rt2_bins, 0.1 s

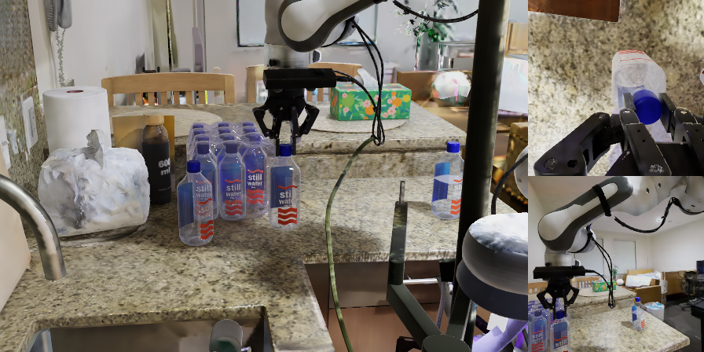R 464 282 206, 1 -1 -100, 28 96 -1, 30. Camera -588 851 547, 85 -42 -32, -44 -90 0

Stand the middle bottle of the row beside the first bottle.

0 127 122 128 129 128 128 255
